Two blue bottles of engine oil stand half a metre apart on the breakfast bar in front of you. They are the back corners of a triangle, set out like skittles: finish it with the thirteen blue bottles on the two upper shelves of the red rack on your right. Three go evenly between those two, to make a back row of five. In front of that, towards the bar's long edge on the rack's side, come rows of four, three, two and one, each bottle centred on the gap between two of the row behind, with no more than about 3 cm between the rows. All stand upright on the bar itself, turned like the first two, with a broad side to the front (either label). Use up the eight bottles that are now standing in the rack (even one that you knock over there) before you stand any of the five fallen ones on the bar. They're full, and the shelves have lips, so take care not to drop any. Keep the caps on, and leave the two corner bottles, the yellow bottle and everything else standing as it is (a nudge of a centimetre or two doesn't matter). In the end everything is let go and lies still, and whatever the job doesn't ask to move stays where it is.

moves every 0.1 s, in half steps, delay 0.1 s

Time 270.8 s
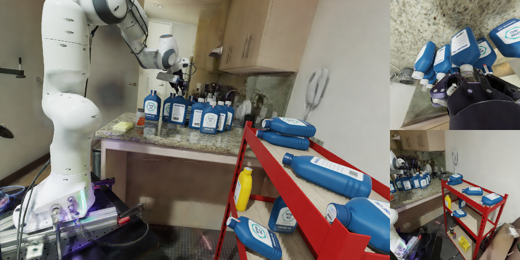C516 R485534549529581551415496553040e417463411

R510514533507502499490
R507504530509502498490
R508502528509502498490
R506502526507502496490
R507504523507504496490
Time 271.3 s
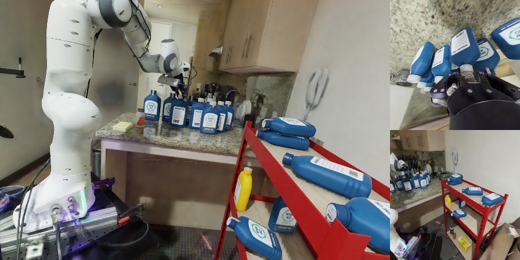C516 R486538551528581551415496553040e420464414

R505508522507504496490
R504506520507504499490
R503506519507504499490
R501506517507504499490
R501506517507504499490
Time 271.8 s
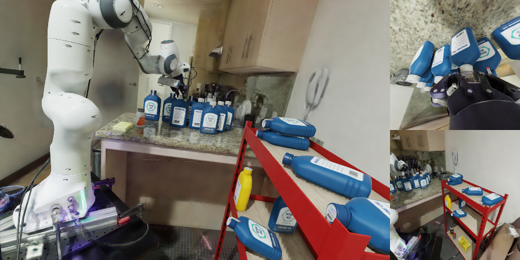C516 R486539552529581552415496553040e420464414

R501506517507502499490
R501506517507502499490
R502506514
R502504509
R501504502
R502504499
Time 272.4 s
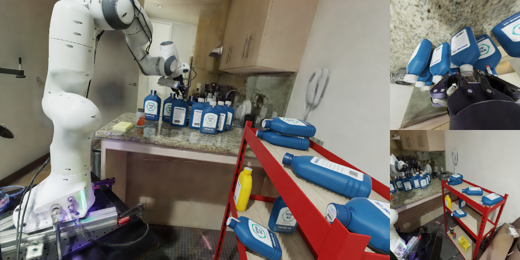C516 R486539554530579554415495553040e421464415

R502504499
R500506497
R500506497
R500506497
R500506497
R500506497
R500506497
R500506497
R500504497
R500504497
R500504497
R500504497
R500504497
R500504497
R500504497
R500504497
R500504497497500500533
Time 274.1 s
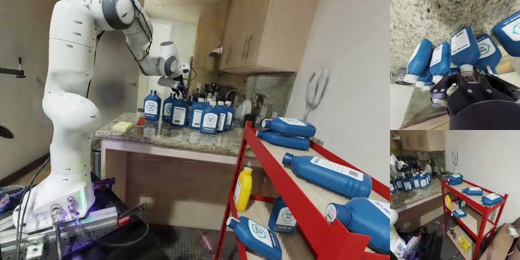C516 R486539554530579554416495553040e421464415

R500502497497500500533
R500500497497500500533
R500494497497500500527
R490468485499500498518
R480442470499500498509
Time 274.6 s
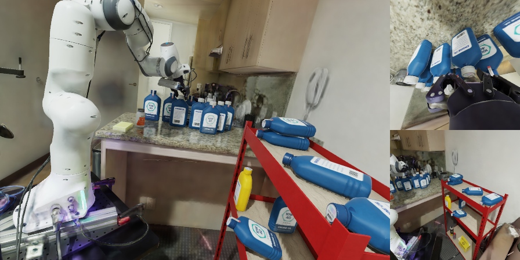C516 R487540554529579554416495554068e421464415

R485432445496494501500
R491432418491490505500
R495446420491488505500
R511480420488486505500
R522512424488482505500
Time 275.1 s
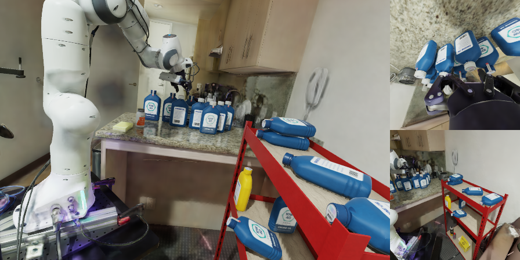C516 R488532546527581552415495552073e417463410

R533536428487478506500
R527532443488482505500
R527530446490482503500
R526530447491482505500
R532536442491480505500
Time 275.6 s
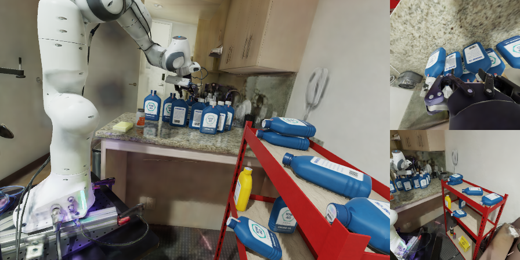C516 R496538534521585548410497544073e417462407

R527528454494482505500
R530528451495484504500
R530528451495484504500
R533532443495482504500
R527524454495486504500
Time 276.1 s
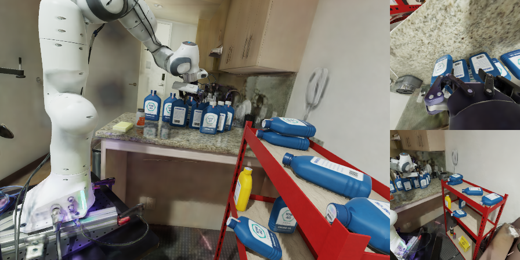C516 R505547522515588545407497536073e419462407

R530524451497486503500
R528526450500486503500
R532530442500486503500
R525524452500488503500
R525522450501488502500
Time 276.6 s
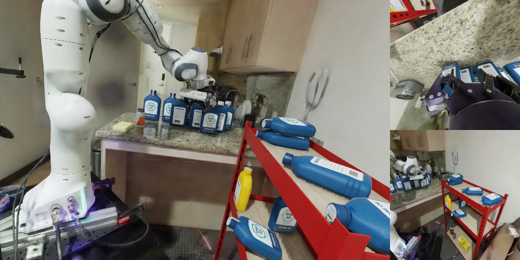C516 R512554512512589543405497532073e422462406

R527522448504490502500
R531526440506490500500
R525518450506492500500
R527518448507492499500
R529518447509492498500
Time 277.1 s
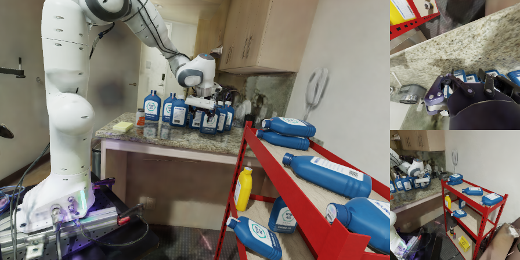C516 R520561499510589544404497528073e424463405

R533522440510494497500
R530516451507494496500
R531516447512496495500
R533516446513498494500
R536520438515500493500
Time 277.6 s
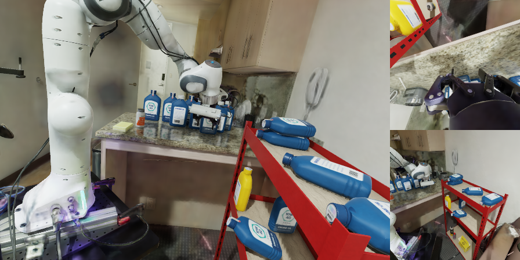C516 R525566489509588547404496527073e425463404

R530514449512500492500
R531514447515500493500
R533512446516502491500
R538514436519504492500
R533510446515502493500
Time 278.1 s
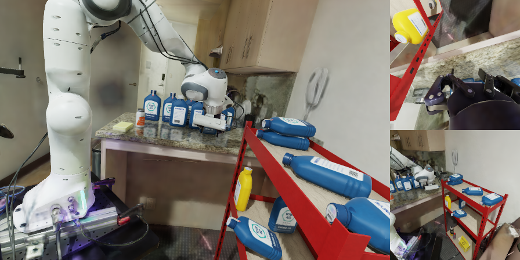C516 R531571476512583554404496529073e427463403

R532510442516504491500
R530508443519504489500
R532510436524506488500
R526506447521504490500
R526504444521504490500
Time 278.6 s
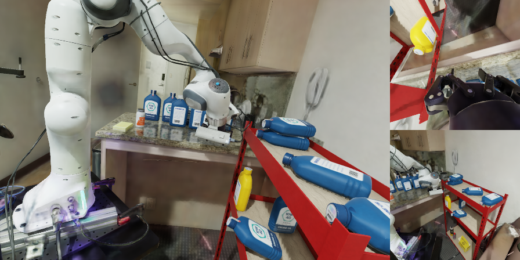C516 R538575462519577561406497534073e429463401

R529502444523506491500
R532502436527508488500
R527500448522506489500
R530500446524506488500
R534498445525508486500
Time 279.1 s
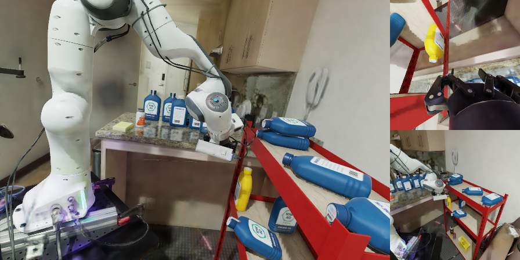C516 R543580447528568568409497541073e433464399

R539500438528510484500
R534498448524508485500
R537498445523510483500
R542496444524510482500
R548494436527514480500
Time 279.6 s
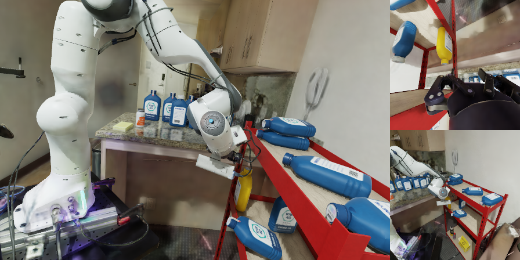C516 R548582436537558573412496547073e438466397

R543492448521510482500
R549492443523514481500e541518502
R554490444523516478500e545522504
R563490439525518477500
R569492433525520474500
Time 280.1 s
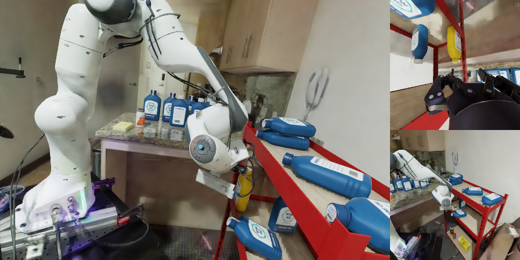C516 R554584422549544575417496556073e444468395

R574492430524522472500
R569490436519522473500
R570488438519524473500
R567482446516522473500
R564478451515522474500
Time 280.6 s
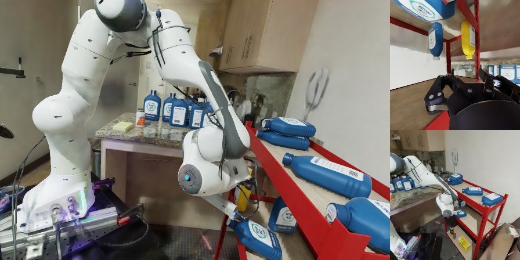C516 R563585408566526570428496569073e453473393

R553478463512516477500
R549476471509514479500
R544476478507512481500
R543474482507512481500
R538474486506512482500e519514516
